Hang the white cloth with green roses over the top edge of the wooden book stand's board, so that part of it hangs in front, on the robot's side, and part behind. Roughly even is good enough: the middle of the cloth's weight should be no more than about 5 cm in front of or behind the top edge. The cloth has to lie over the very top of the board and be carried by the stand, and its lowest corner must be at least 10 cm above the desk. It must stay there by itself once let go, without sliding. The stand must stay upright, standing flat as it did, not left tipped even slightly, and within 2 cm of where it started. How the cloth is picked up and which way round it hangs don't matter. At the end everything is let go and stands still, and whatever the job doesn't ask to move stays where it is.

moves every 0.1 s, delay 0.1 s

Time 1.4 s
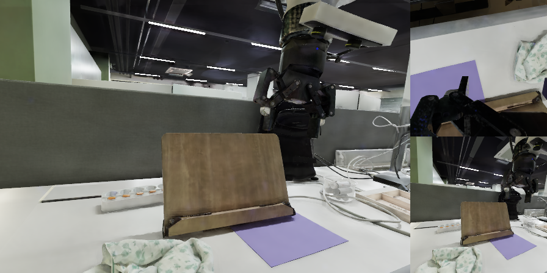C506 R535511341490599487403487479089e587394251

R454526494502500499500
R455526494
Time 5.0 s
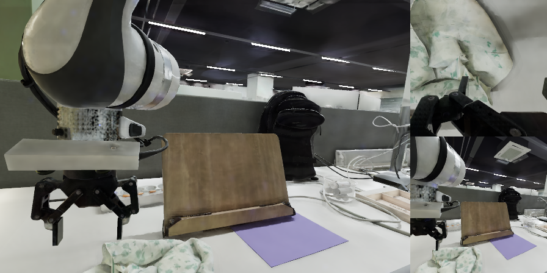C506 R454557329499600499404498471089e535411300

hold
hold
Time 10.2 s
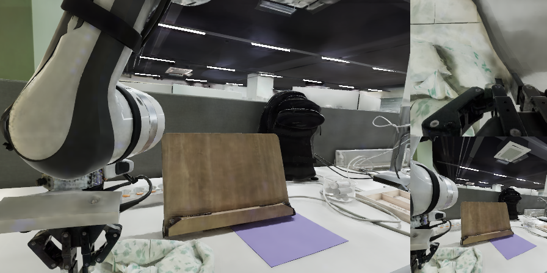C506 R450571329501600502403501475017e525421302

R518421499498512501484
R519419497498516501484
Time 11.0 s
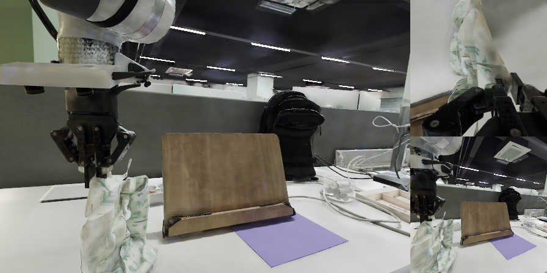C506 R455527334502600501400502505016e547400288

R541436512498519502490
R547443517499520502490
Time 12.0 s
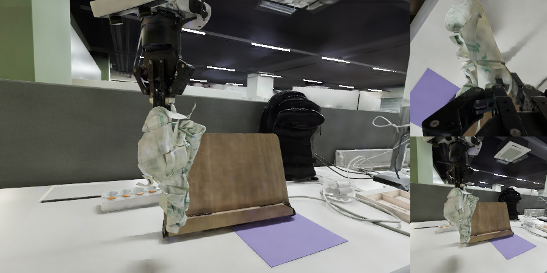C506 R480501351503600501413502550016e566393279

R540494516499517503490
R542494518499517503490
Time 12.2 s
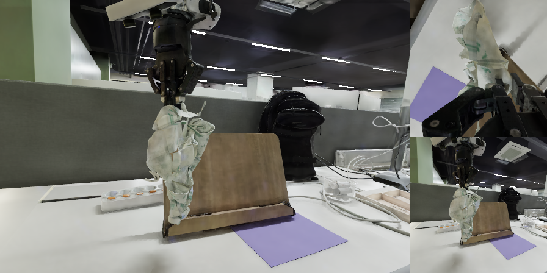C506 R485500355502600501418501557016e568393278

R543494518499517503490
R543494518499517503490
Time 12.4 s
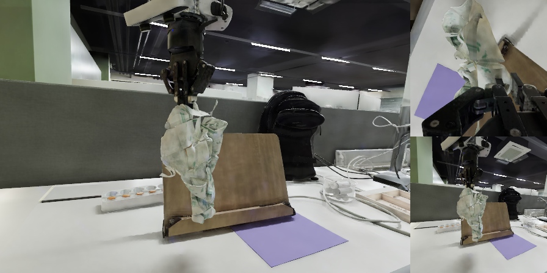C506 R491499359502600501423501564016e569392278

R531496510499512502490
R531496510499512502490
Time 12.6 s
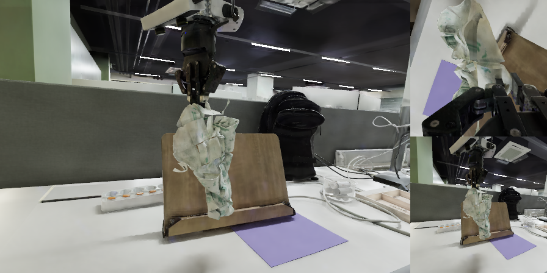C506 R497498363502600501428501570016e571392278

R532496512499513502490
R538495516500515502490
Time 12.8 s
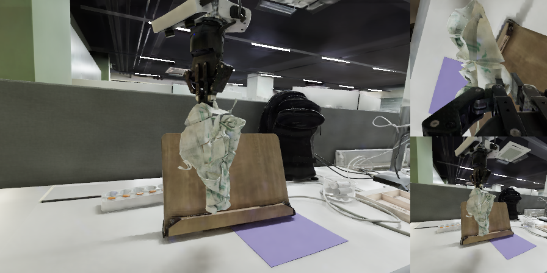C506 R501498365502600500432501574016e572392278

R530496511500511502490
R532496512500511502490
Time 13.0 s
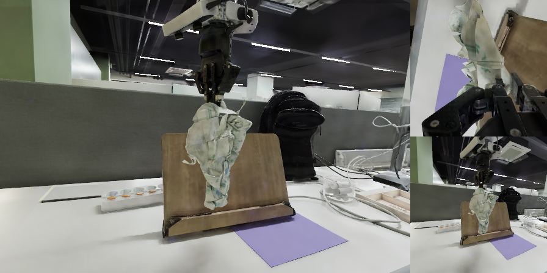C506 R506497369502600500438501578016e573392278

R533495514500512502490
R536495516500513502490
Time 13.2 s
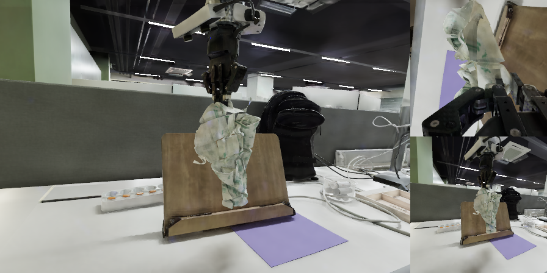C506 R510497372501600500442501582016e573392278

R530496513500511502490
R526496511500510501490
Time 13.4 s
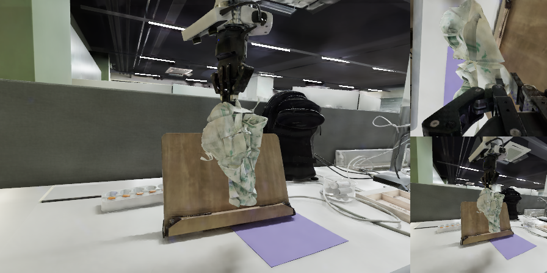C506 R515496375501600500448501585016e574392278

R521496508500509501490
R519495508500508501490
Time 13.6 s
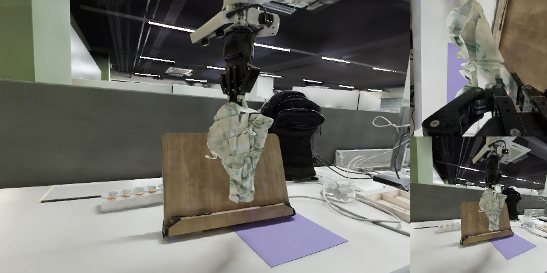C506 R518496377501600500452501588016e575392278

R517495508500506501490
R515494507500505501490
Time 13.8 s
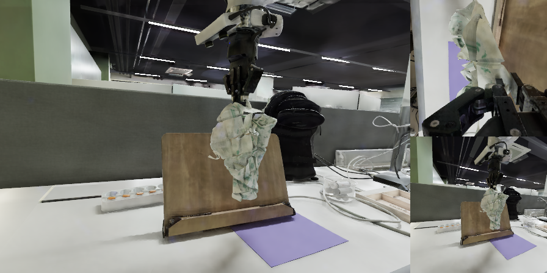C506 R521496378501600499455501589016e575392278

R513495506500504501490
R511495505500504501490
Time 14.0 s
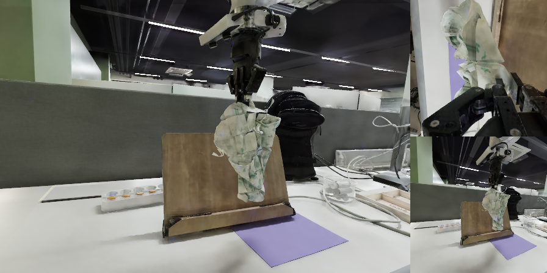C506 R523496379501600499457501590016e575392278

R510496505501504501490
R510496505501504501490
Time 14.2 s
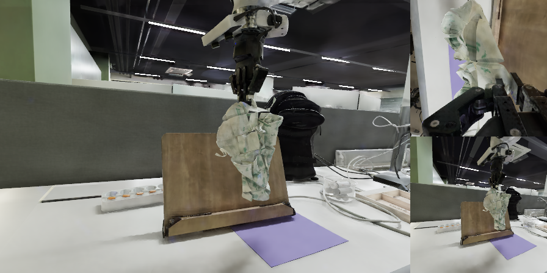C506 R524495380501600499459501591016e575392278

R509496505500503501490
R507497504
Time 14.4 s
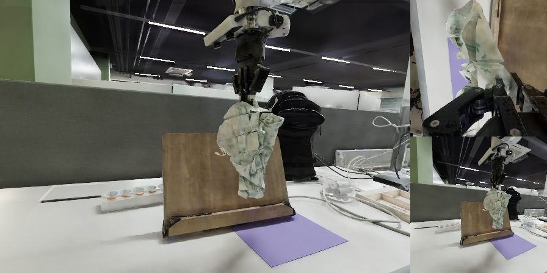C506 R525495381500600499461501592016e575392278

R505497503
R503498501
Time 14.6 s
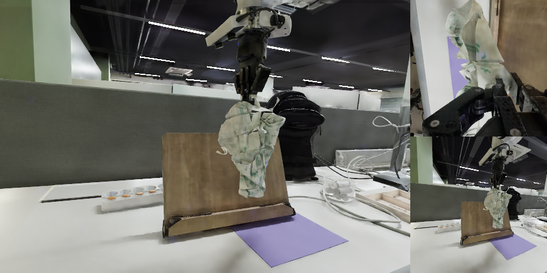C506 R526495381500600500462501592016e575392278

R502498501
R502498500
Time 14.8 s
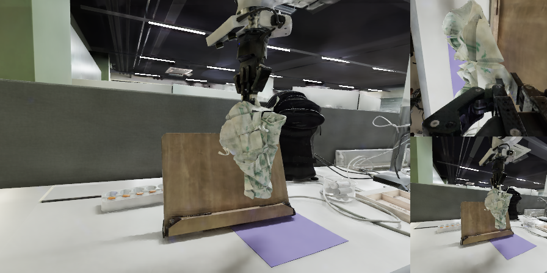C506 R526495381500600499462501592016e575392278

R502498500
hold
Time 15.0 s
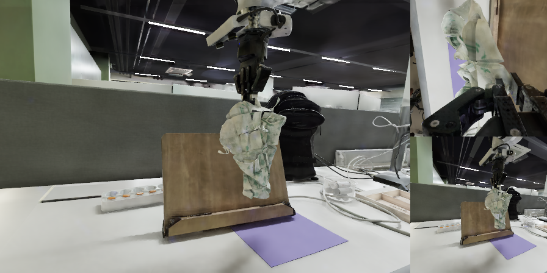C506 R526495382500600499462501592016e576392278

hold
R499499499
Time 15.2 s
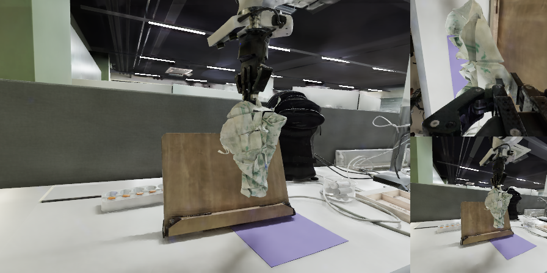C506 R527495382500600500462501593016e576392278

R498499498
R498499498
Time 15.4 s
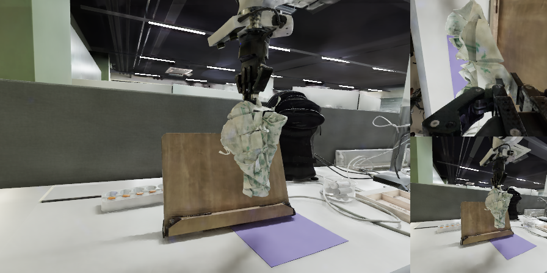C506 R527495382501600500462501593016e575392278

R498499498
R499500499
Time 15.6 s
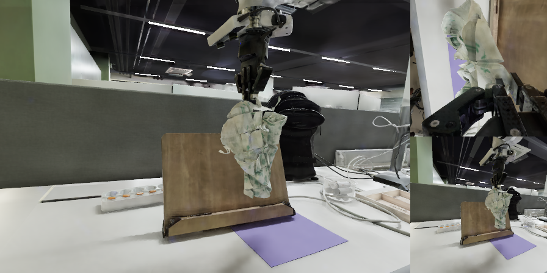C506 R526494382500600500462500592016e575392278

hold
hold
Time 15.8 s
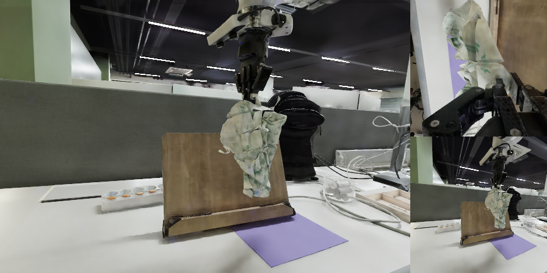C506 R526494382500600500462500592016e576392278

hold
hold
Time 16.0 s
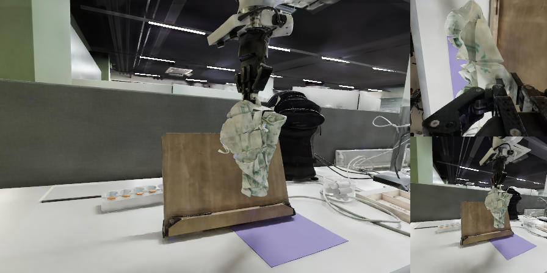C506 R526494382500600499462500592016e576392278

hold
hold
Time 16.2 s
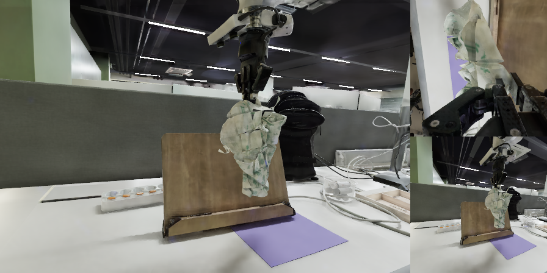C506 R526494382500600499462500592016e576392278

hold
hold
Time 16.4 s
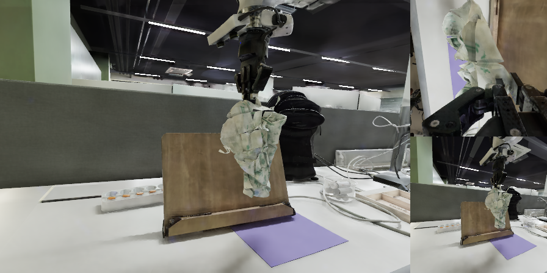C506 R526494382500600499462500592016e576392278

hold
hold
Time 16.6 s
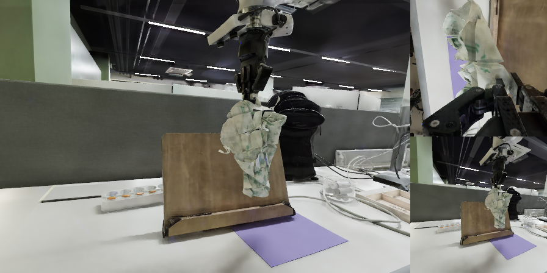C506 R526494382500600499462500592016e576392278

hold
hold
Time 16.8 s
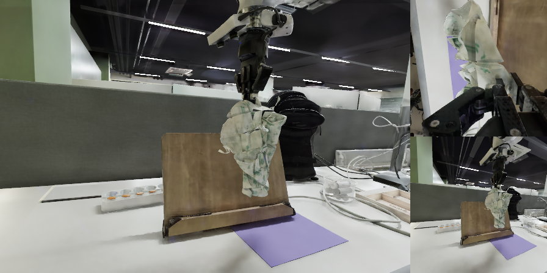C506 R526494382500600499462500592016e576392278

hold
hold
hold
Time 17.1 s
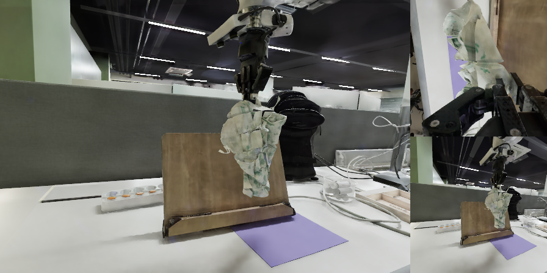C506 R526494381500600499462501592016e576392278

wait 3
R494499514
R489498528
R486498535
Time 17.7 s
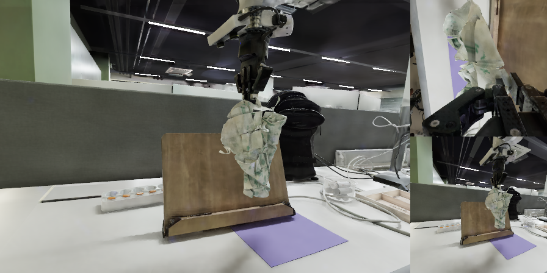C506 R526494382500600499462500592016e575392279

R482498546
R481499551
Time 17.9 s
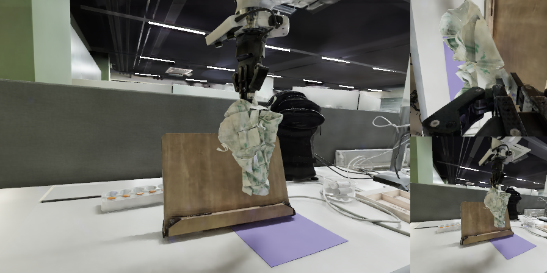C506 R524493387499600500462499592016e573393282

R483499549
R482500550499501499490
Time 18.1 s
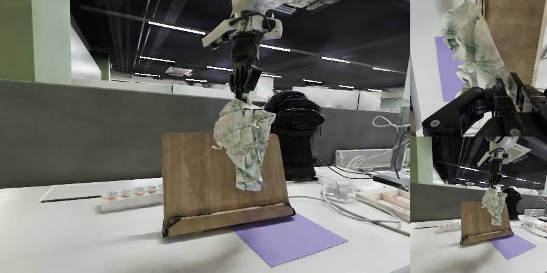C506 R521493393499600501462499592016e570394287

R482500552
R483500547
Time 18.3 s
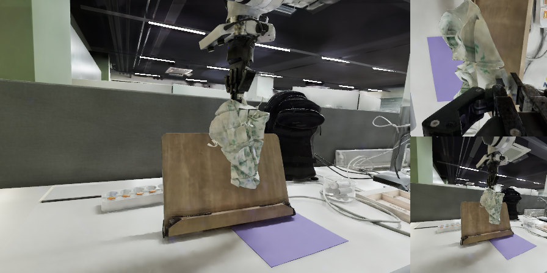C506 R518493399499600501462498593016e567396292

R483505548
R482510550
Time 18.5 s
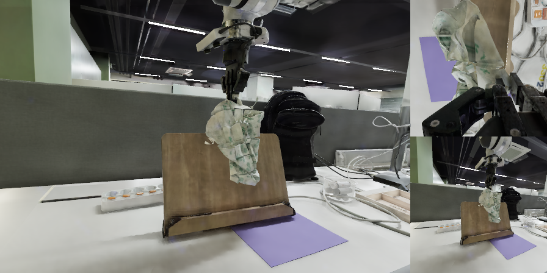C506 R516493404499600501463498593016e564398297

R486510542
R486517542
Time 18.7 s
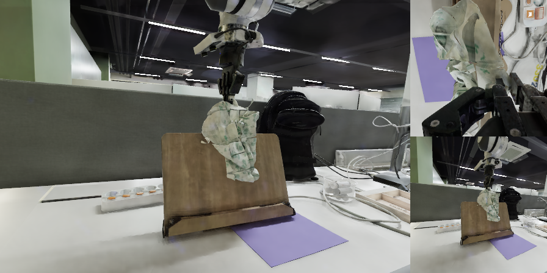C506 R514494410499600501463498593016e562400302

R486523542
R489519533
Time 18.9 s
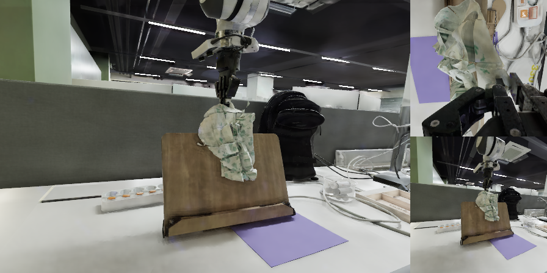C506 R512497415499600501463499593016e559403306

R489525532
R489530532
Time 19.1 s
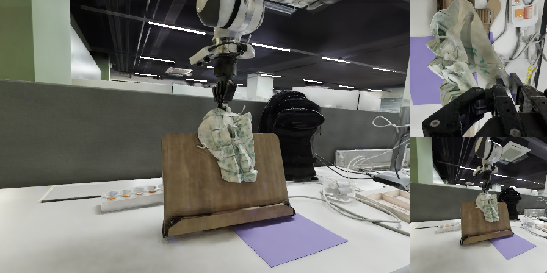C506 R511500418499600500463499593016e557406310

R491524526
R492526523
